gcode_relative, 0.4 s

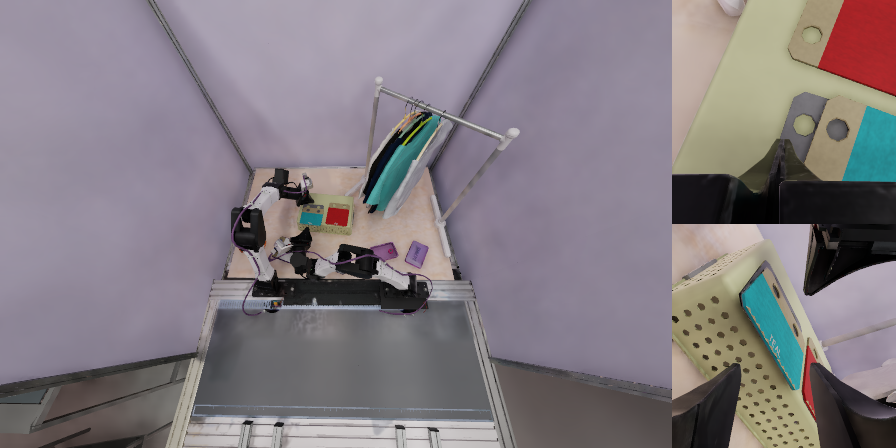R 248 168 108, 98 20 -1, 10 -46 88, 50. L 419 137 129, 20 -84 -50, -97 -23 0, 0. Camera -164 -15 962, 47 3 -88, 1 -100 -3

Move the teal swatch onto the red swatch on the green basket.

T1 G91 G1 X0.1 Y0.4 Z0.7 A-0.3 B-0.2 C0.0 S50.2
T2 G91 G1 X0.2 Y0.5 Z-0.3
